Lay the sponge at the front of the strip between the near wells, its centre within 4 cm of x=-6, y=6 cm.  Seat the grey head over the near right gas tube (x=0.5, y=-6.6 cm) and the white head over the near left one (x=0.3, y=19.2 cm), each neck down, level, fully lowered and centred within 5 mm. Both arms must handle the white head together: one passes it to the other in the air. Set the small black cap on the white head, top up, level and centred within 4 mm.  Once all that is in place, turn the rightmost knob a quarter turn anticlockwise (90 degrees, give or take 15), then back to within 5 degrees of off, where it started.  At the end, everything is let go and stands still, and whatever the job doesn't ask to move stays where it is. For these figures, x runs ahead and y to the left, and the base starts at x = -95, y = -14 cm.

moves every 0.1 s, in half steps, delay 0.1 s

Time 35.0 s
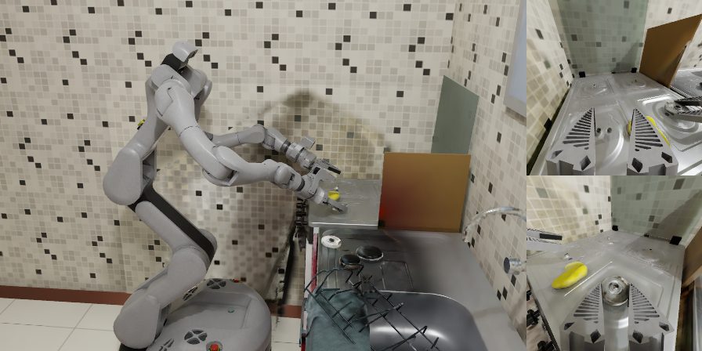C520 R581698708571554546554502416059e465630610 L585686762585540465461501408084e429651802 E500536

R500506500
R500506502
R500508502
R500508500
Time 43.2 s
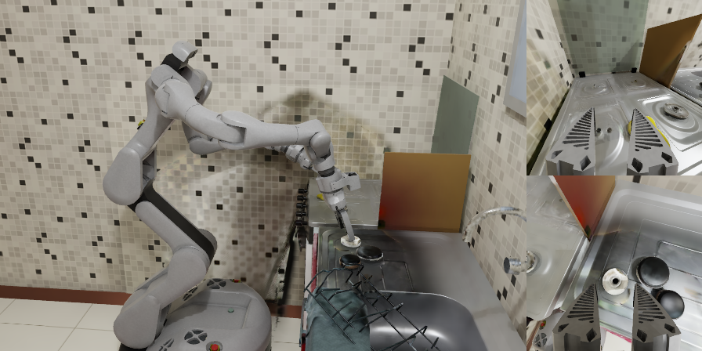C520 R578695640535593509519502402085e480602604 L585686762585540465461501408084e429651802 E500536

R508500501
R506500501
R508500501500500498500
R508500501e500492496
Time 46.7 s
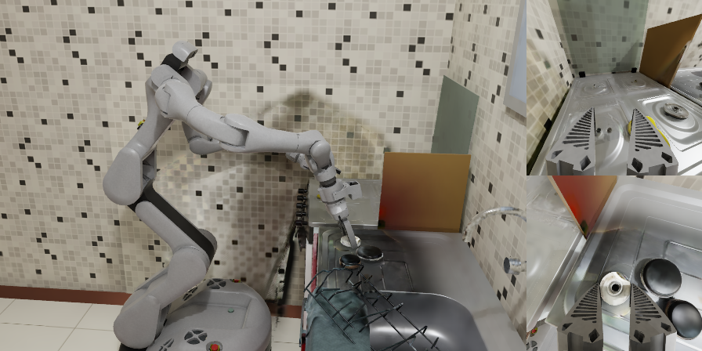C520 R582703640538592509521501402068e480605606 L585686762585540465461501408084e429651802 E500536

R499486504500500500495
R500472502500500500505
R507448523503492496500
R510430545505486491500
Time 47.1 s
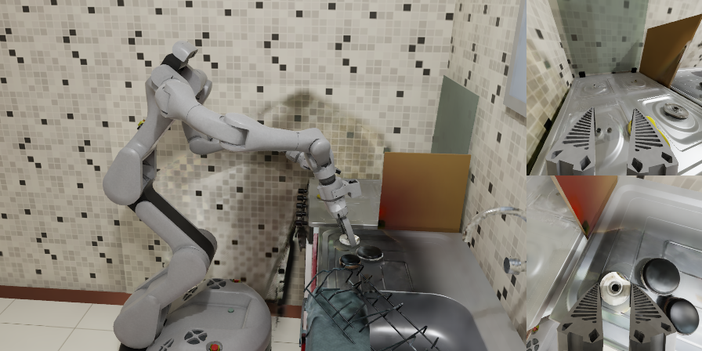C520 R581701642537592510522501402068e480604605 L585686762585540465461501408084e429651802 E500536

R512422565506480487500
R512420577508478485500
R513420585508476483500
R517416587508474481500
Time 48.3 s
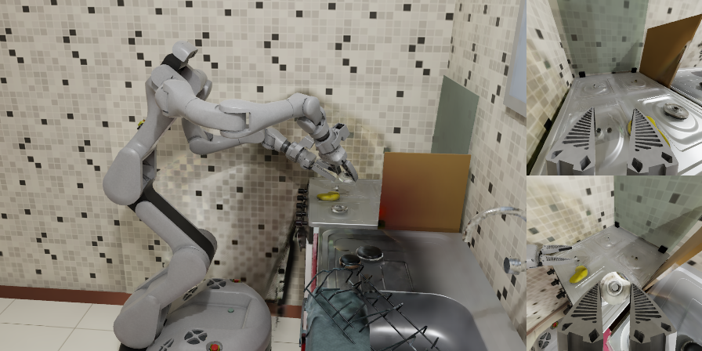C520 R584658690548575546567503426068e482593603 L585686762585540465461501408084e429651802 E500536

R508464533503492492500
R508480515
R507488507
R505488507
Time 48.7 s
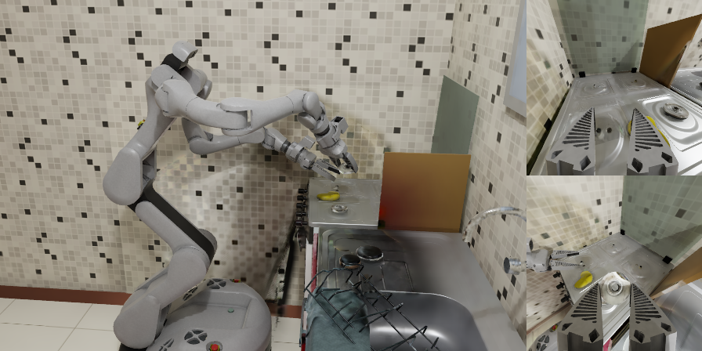C520 R585653695548572550570502429068e483592604 L585686762585540465461501408084e429651802 E500536

R507488505
R507488505
R504492503
R502496502
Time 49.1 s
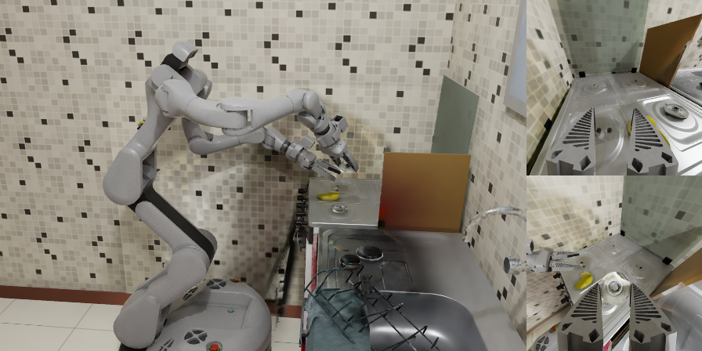C520 R585652696548572550571502429068e483592604 L585686762585540465461501408084e429651802 E500536

hold
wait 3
L499496490
L495492478502502498500
L494492470503504496500
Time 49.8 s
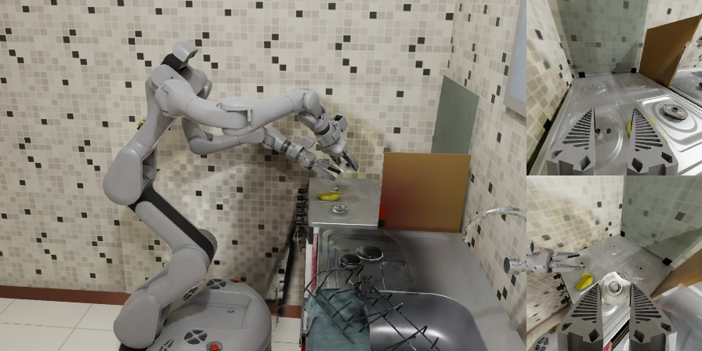C520 R585652696549572550571502429068e483592604 L585685760585539464461501408084e429651801 E500536

L496494480
L496492480
L495490476503500496500
L493492473503502496500
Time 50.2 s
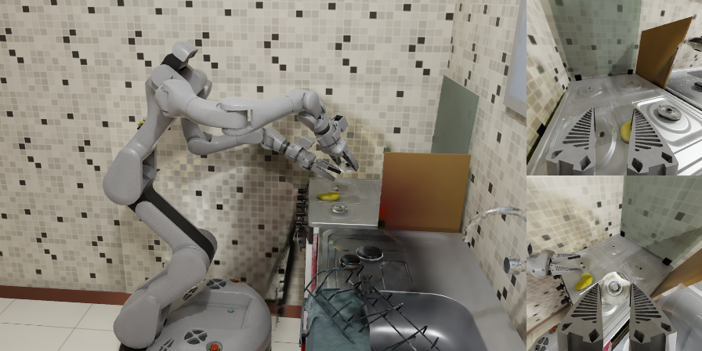C520 R585652696549572550571502429068e483592604 L584684756585538464459504409084e428651801 E500536

L495490472503502496500
L495490472
L495488472503502496500
L493492475503502496500
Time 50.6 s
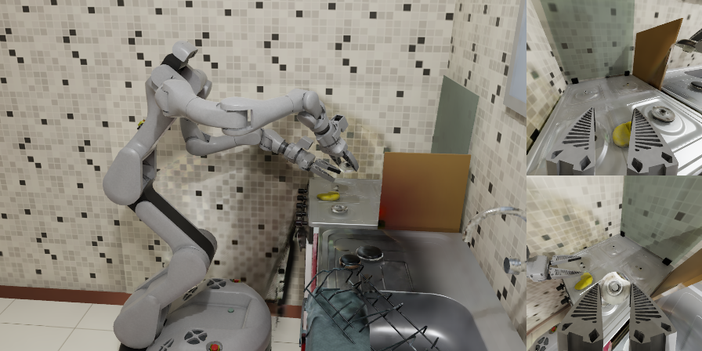C520 R585652696549572550571502429068e483592604 L583682750586537463458507409084e427652799 E500536

L496494484
L496492482502502498500
L495488476503502496500
L495486474503502496500
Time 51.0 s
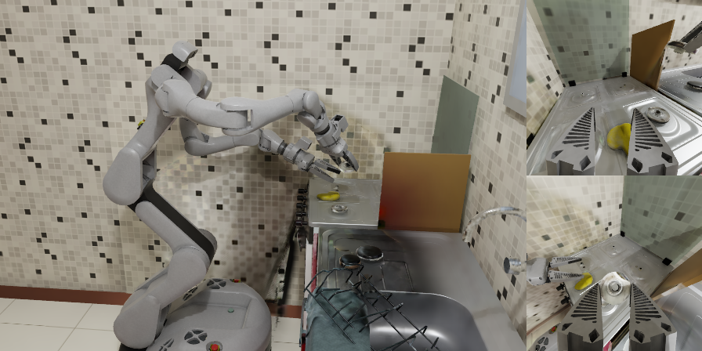C520 R585652696549572550571502429068e483592604 L582681746586535463457509410084e427652799 E500536

L495486474503502496500
L495486474503502496500
L495486474503502496500
L495486474
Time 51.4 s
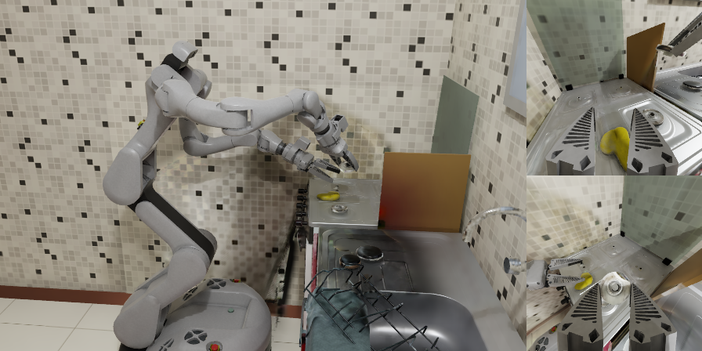C520 R585652696549572550571502429068e483592604 L581678740586534462456512411084e427652798 E500536

L496492486502500498500
L491472463505502493500
L486448433511506489500
L482438424510506487500
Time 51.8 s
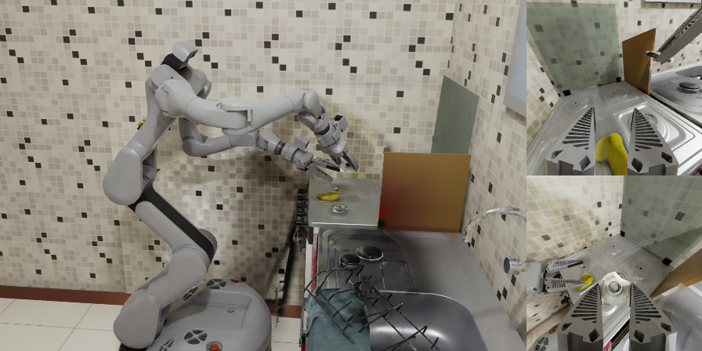C520 R585652696549572550571502429068e483592604 L579674733587532462455517412084e427653797 E500536

L485436429510506487500
L485434427510506487500
L487430427510506487500
L487428425510506485500
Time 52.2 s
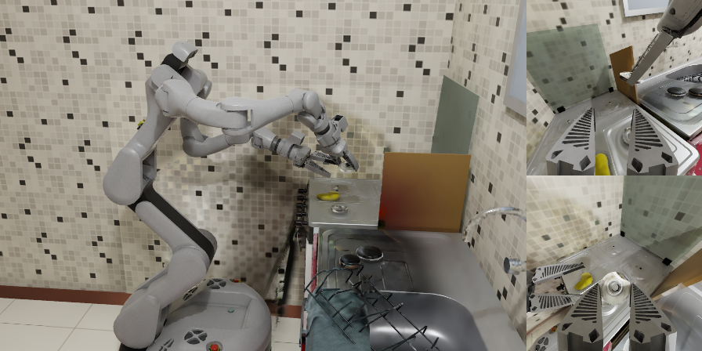C520 R585652696549572550571502429068e483592604 L575662716587527459453527416084e431654795 E500536

L489428427510506485500
L493442444509504489500
L497454462507502491500
L500474484503500496500
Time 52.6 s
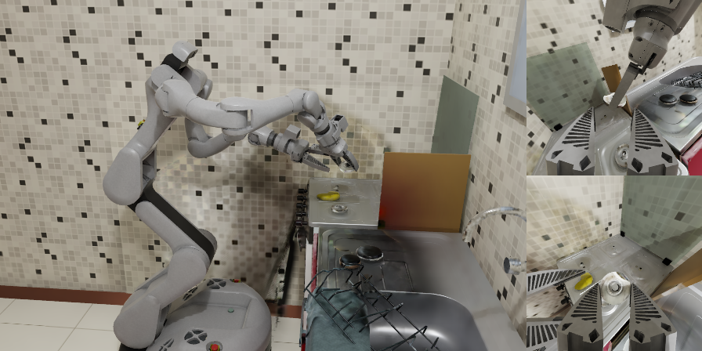C520 R585652696549572550571502429068e483592604 L572650702588522457452537420084e439655793 E500536

L504490498
L502496504
hold
hold
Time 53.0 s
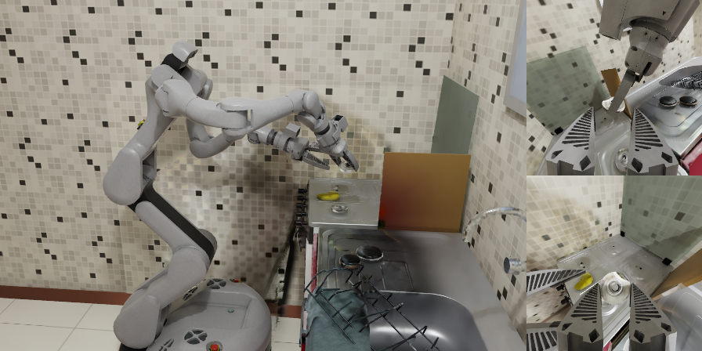C520 R585652696549572550571502429068e483592604 L572648701588521457452538421084e442655791 E500536

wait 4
L517506490e516500498
L553516471e553498487
L581522458e582494478
L574508465500500496500e570492481
L540496483e535496492
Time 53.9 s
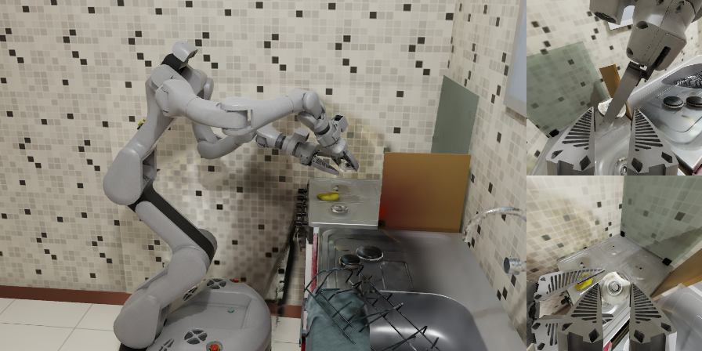C520 R585652696549572550571502429068e483592604 L582652696588522458453538421084e451655789 E500536

L511496493
L501498496
L500500496
L500500496
L500500496
hold
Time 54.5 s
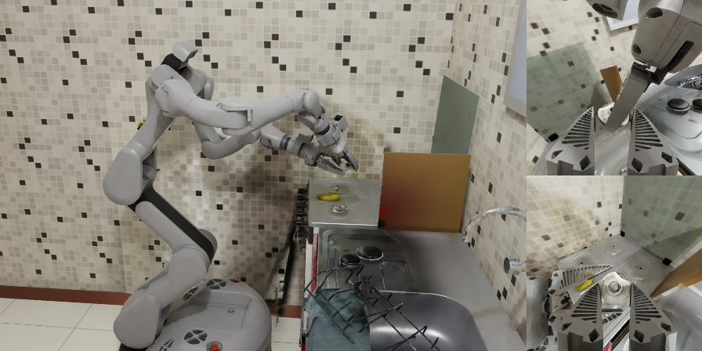C520 R585652696549572550571502429068e483592604 L585651695588521458453539421084e454654788 E500536

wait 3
L500502500500500500495
L500502500500500500495
L500502500500500500490
L500502500500500500490
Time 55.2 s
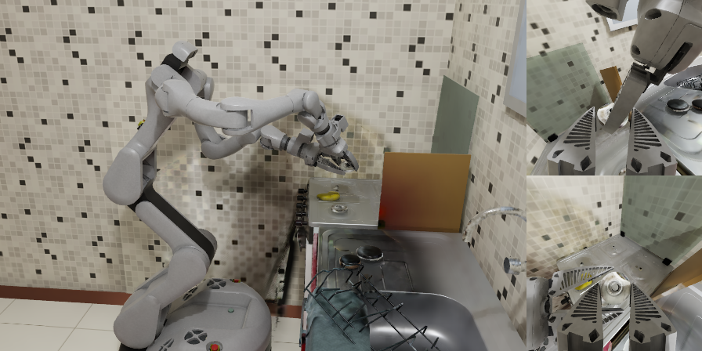C520 R585652696549572550571502429068e483592604 L585651694588520458453539421077e454654788 E500536

L500502500500500500490
L500502498500500502490
L498502498500502502490
L498504498500502502495
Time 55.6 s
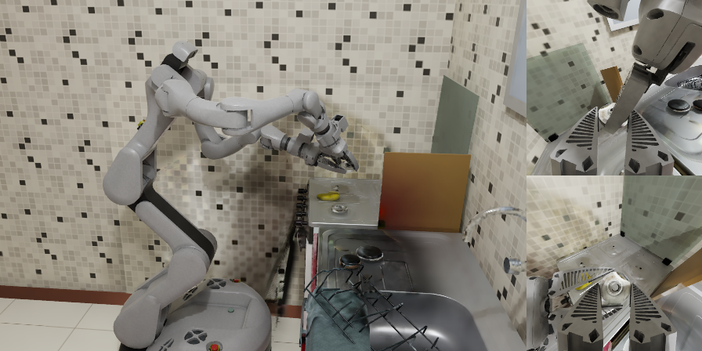C520 R585652696549572550570502429068e483592604 L585651695588520458453539420067e454654788 E500536

L500502498500502500495
L500502498500500500495
L500502498500500500505
hold
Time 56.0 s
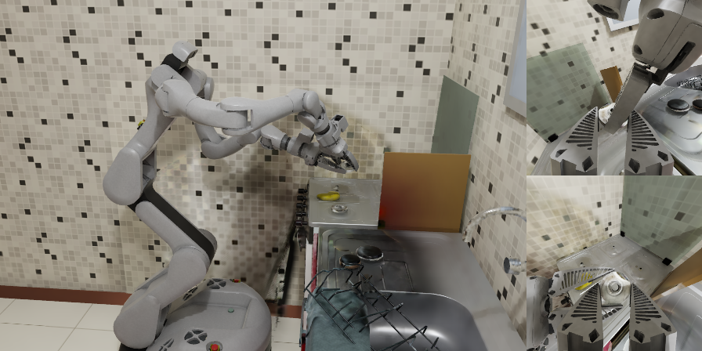C520 R585652696549572550570502429068e483592604 L585651695588520458453539421067e455654788 E500536

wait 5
R500500500500500500515
R500500500500500500515
R500500500500500500510
hold
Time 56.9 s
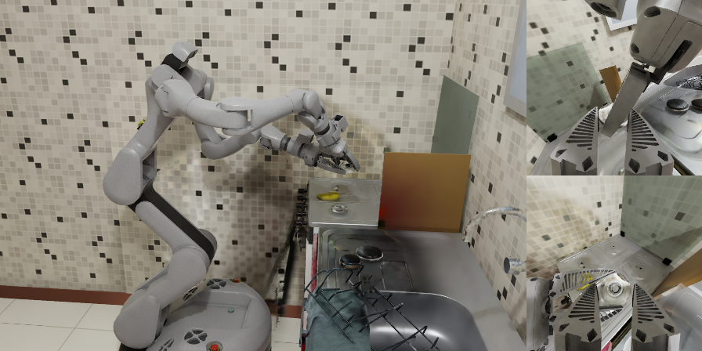C520 R585652696549572550571502429081e483592604 L585651694588521457453539421067e454654788 E500536

hold
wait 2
R495492495
R491484489
R481470474
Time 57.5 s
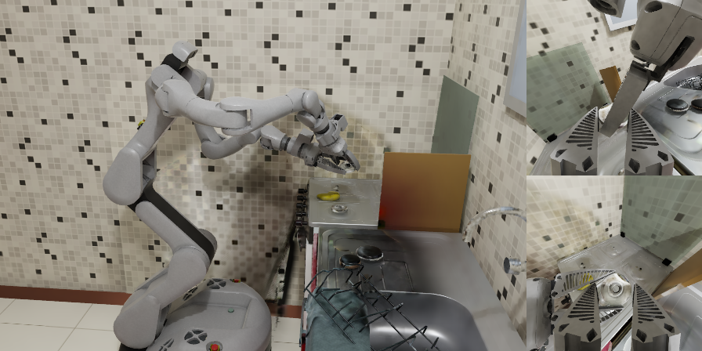C520 R585650696549571550571501429082e482591603 L585651694588521457453539421067e454654788 E500536

R471462461
R468454450
R467452444
R474462451
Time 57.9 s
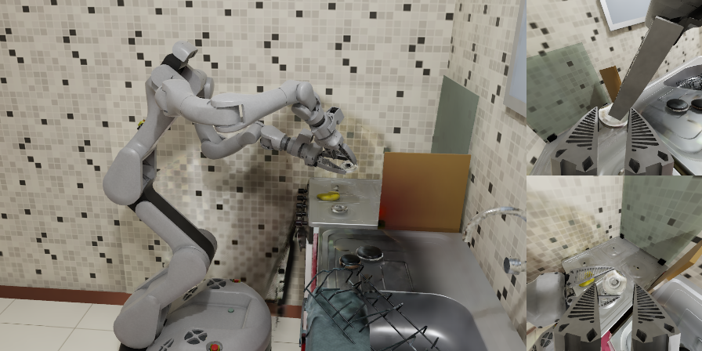C520 R580642689549571550571501429082e478588598 L585651694588520457453539421067e454654788 E500536

R481474462
R487488479
R493498493
R496504499
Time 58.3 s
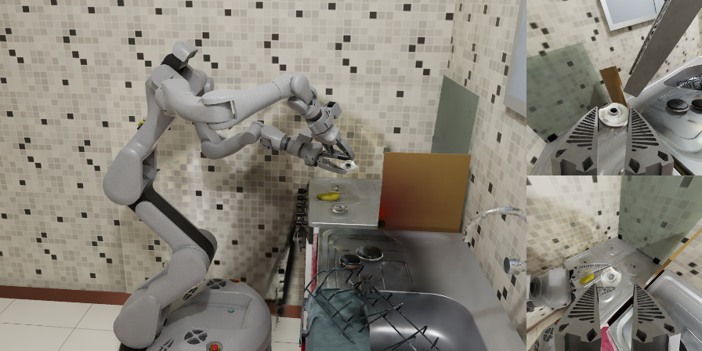C520 R577636683549571550570501429082e474585595 L585651694588520457453539421067e454654788 E500536

R496504499
R496504499
R498504498
hold
hold
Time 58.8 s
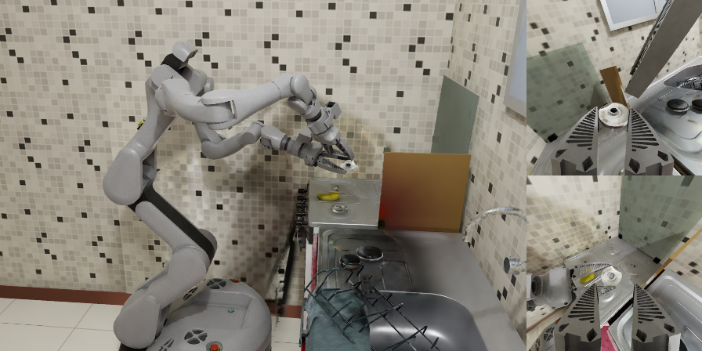C520 R577637683549571550570501429082e474585594 L585651694588520458453539421067e454654788 E500536

hold
L503508508500500502500e498500502
L516526532497498506500e487502506
L528554561490494513500e473504507
L531582591484492518500e457506511
L529600619482490520500e443506513
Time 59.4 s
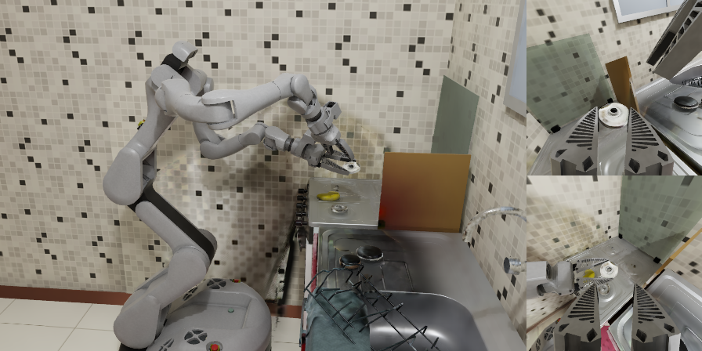C520 R576637683549571550570501429082e474585595 L591657706589523460455532417067e450655790 E500536

L518610647478486521500e433504514
L503614667476484519500e427502513
L488610677478482517500e425498513
L471600671480482515500e431496511
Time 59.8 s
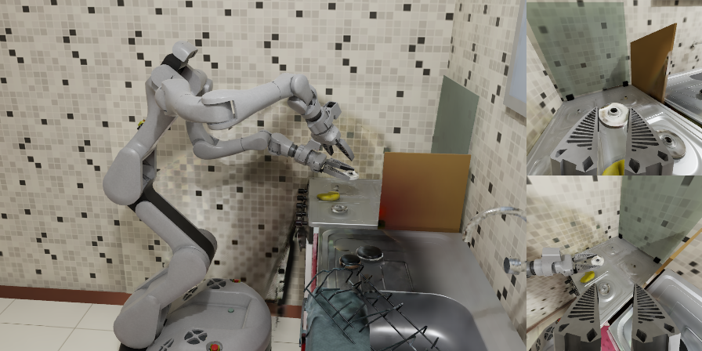C520 R576637683549571550570501429082e474585595 L595677740590529467462514408067e438655793 E500536

L462580652481484510500e438494508
L462560620487486508500e450494504
L472538570493492505500e470496502
L486516520e488498499
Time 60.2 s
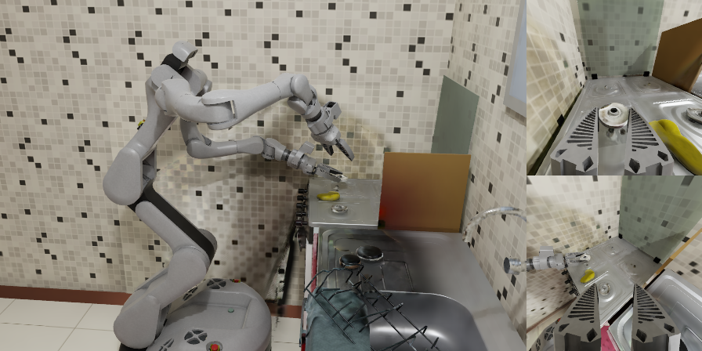C520 R576637683549571550570501429082e474585595 L590691771592532476473503404067e427654795 E500536

L496504497
L499500492
L499500492
L499500492
L499500492
L499500494
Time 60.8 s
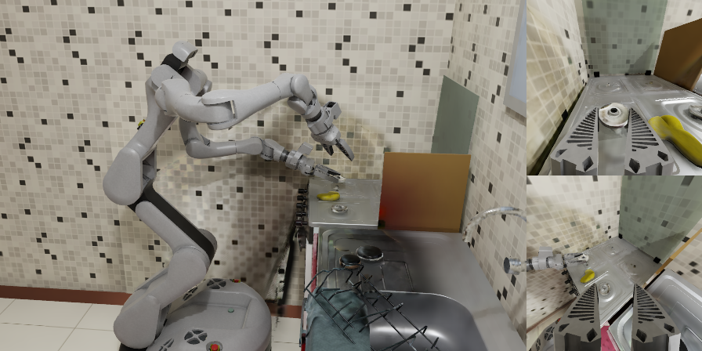C520 R576637683549571550570501429082e474585595 L589693772592532476474501403067e425654795 E500536

L500500496
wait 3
L500504498
L498506498
L498508498
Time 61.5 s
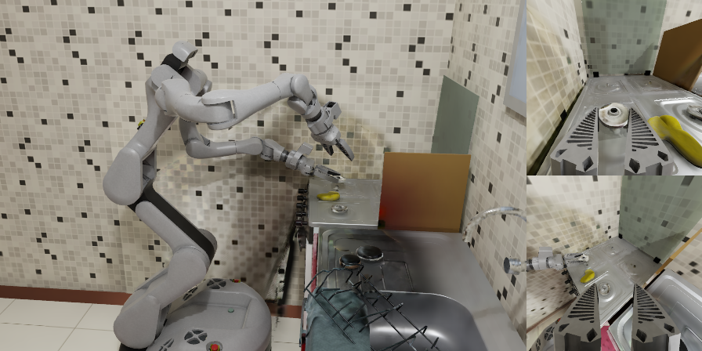C520 R576637683549571550570501429082e474585595 L588693772592532475474501404067e425654795 E500536

L498508500
L498506500
L498504500
L500504500
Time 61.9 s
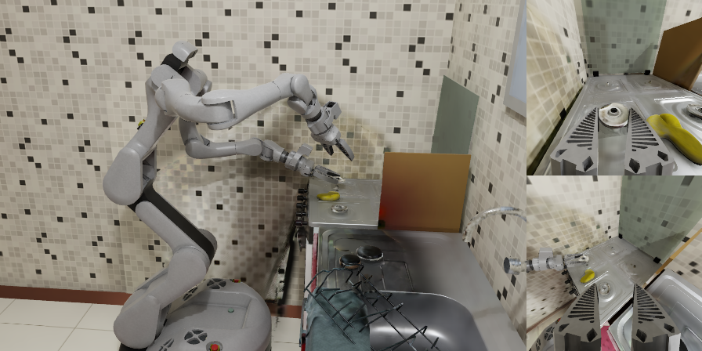C520 R576637683549571550570501429082e474585595 L588694772591532475473501404067e425654794 E500536

L500506500
L500506500
L500506502
L500506502
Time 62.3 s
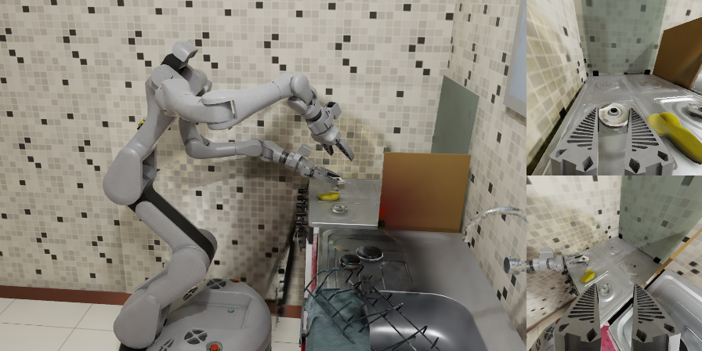C520 R576637683549571550570501429082e474585595 L588695771591532475473501404067e425654794 E500536

L500506500
L502506500
L502508500
L502506502
